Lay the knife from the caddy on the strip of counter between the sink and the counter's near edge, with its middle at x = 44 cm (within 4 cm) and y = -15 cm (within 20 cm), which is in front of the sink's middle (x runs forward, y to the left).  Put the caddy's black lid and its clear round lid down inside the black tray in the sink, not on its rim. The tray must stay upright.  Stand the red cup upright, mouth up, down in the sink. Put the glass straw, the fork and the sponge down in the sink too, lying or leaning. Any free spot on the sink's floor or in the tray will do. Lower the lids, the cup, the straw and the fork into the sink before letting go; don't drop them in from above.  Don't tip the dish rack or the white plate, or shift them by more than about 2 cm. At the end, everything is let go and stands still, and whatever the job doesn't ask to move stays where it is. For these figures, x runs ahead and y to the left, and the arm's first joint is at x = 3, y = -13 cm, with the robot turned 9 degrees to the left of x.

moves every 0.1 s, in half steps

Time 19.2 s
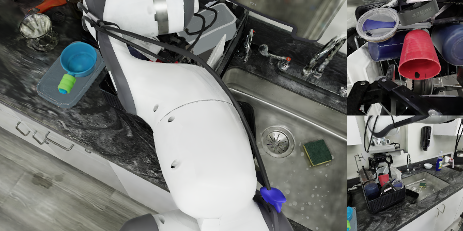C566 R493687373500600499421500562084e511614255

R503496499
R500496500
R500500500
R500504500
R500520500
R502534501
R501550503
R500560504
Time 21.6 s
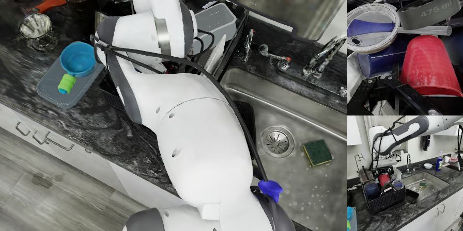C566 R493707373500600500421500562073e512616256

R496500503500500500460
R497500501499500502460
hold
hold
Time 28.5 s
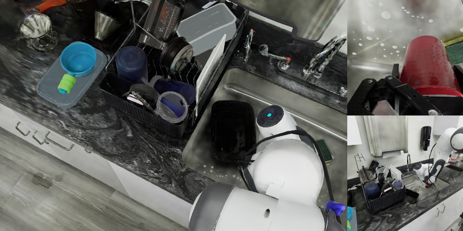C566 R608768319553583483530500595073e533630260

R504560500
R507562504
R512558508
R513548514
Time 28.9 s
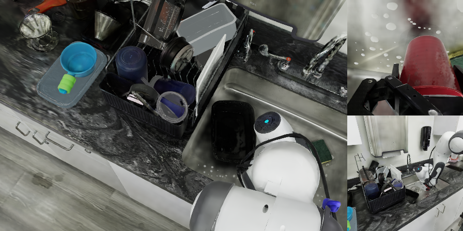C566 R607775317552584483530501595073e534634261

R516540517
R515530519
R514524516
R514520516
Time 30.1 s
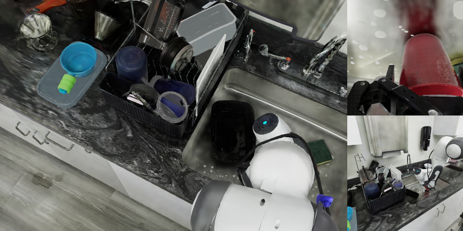C566 R609780320554583484530500595084e534640263

R499494497
R498494495
R497496492
R497496492
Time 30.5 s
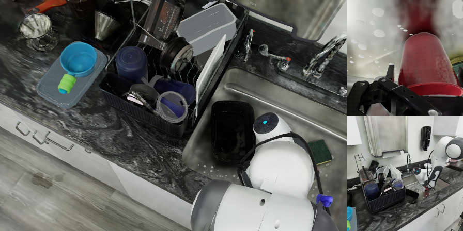C566 R609780320554583483530500595084e534640263

R496496494
R496496495
R495496497
R494496499
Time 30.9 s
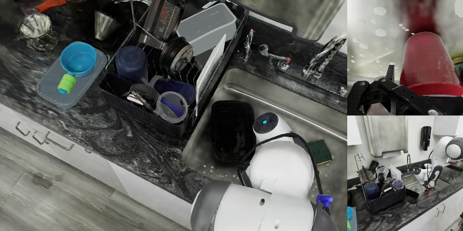C566 R609780319554582482530500595084e534640264

R496496500
R496496498
R496496498
R496498498
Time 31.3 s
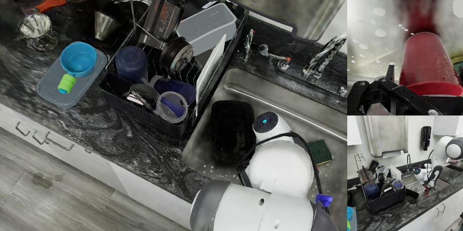C566 R609780319554582482531500595084e534640264

R497500496
R497500496
R497500496
R497500496
R497500496
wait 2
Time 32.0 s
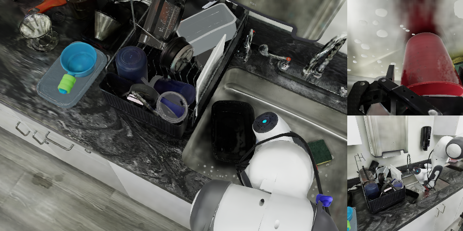C566 R609780319554582482531501595084e534639263

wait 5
R499502502
R493498505
R487494509
R476484512
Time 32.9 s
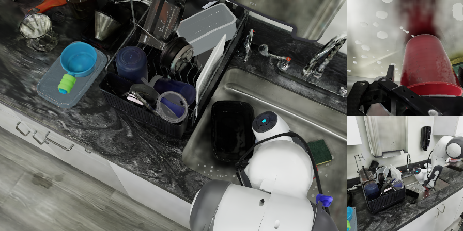C566 R607779320553583482531501595084e534639263

R466474514
R452458514496494500500
R442446513492488503500
R427424510480474508500
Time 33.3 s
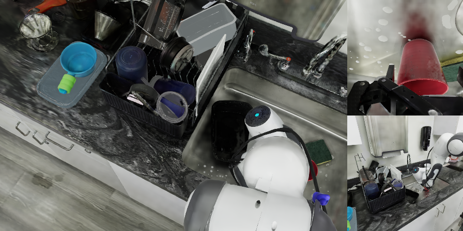C566 R601775323553583483526503596084e531634262

R419406508472460515500
R410386506462446521500
R404372503458436526500
R401366501454428528500
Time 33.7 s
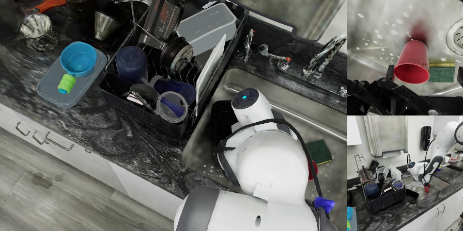C566 R587759326549585481497523597084e528622257

R402364499455426531500
R402364499456424529478
R403366500456422529478
R402366504459420528481
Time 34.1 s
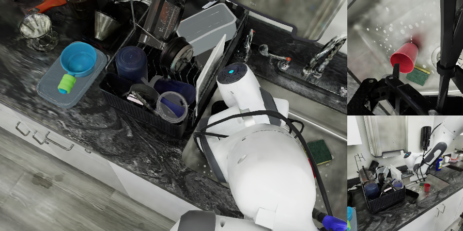C566 R570738328543588479455541580067e524609248

R400368507459420528492
R400370512461420527500
R400372516462420526500
R401374522464420527500
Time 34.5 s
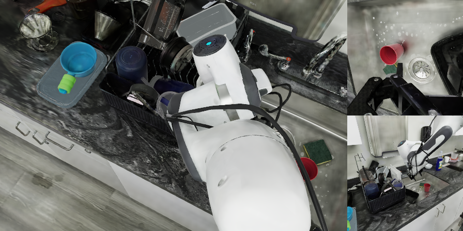C566 R552718330539589478421545543063e519601240

R404376530466420527500
R404378539468420528500
R406382544468422528500
R405390550468422531500
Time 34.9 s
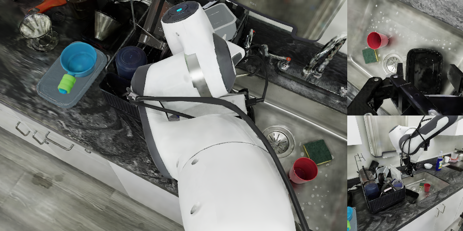C566 R534699332535591477406535496063e515597235

R404398556468422531500
R403412563471422535500
R401426571472422537500
R403452581475424541500
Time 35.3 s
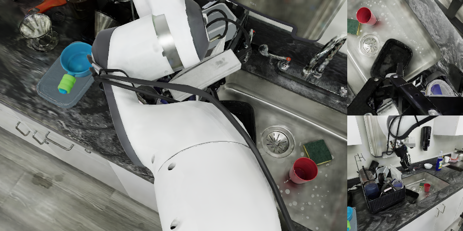C566 R517683337529593476414515451063e513597236

R407476590475428545500
R417516597478434552500
R425546603480438557500
R444576602484450557500
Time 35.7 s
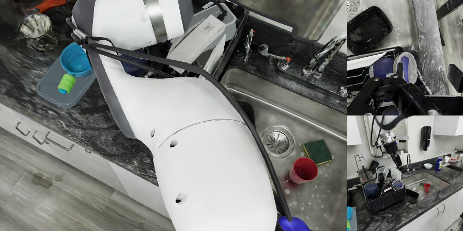C566 R502681345516595474439488422063e513605245

R460594596488462554500
R477584580493478541500
R491568565494490529500
R502542548498500517500
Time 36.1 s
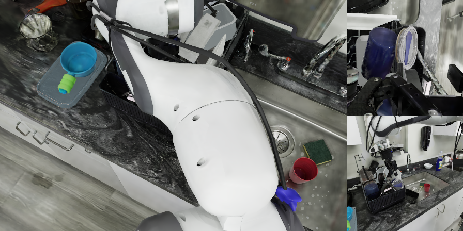C566 R497692352501595469457473414063e515616255

R506522537500504509500
R510512530503508504500
R510510525502508501500
R511512522502508501500
